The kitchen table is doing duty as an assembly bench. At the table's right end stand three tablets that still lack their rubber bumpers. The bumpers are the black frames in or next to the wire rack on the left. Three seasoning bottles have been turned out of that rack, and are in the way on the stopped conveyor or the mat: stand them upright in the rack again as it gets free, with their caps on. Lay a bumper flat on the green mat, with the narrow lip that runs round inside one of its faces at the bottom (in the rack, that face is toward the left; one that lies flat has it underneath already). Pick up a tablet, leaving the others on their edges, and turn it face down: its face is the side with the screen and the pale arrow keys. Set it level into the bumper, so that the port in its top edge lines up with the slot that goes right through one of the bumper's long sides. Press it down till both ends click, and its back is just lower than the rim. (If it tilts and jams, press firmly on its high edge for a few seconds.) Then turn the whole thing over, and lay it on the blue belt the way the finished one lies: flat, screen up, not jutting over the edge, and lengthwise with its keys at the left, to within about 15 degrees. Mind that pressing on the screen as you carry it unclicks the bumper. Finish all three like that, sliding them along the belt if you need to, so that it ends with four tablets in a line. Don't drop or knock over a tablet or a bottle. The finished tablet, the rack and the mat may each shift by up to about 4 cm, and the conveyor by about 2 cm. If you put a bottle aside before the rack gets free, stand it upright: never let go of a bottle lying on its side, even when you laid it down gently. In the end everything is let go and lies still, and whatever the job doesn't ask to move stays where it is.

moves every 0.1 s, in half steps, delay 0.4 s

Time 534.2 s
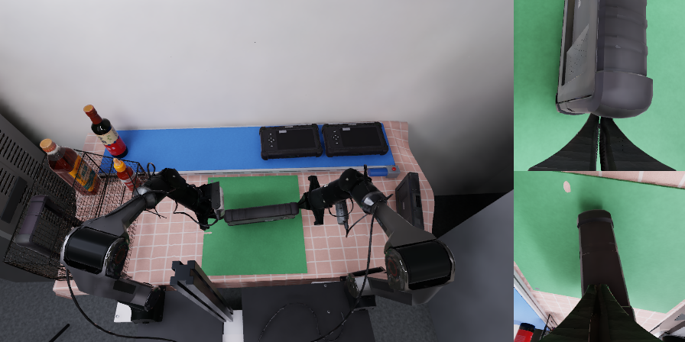C559 R524713345445583509508516402000 L467714339552585493511485402000

R472496503494492506500 L529486530509498490500
R469496518494492506500 L526488545509498490500
R466496530494492508500 L525488555511498491500
R464496534496492508500 L527488559511500491500
R464494538496494508500 L529486564511500491500
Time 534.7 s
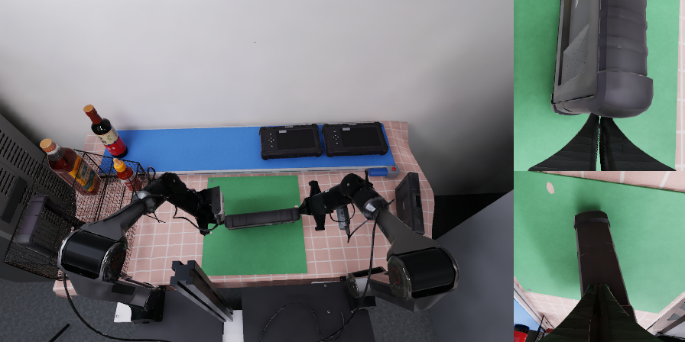C559 R524714341446584508509515401000 L467715336552585491511483402000

R462490540496494508500 L531482564511502491500
R460488540495494510500 L531480562511502491500
R461488522493492510500 L534482546509500490500
R461492516493492510500 L534484538509502490500
R459494512495492510500 L536486534509502488500
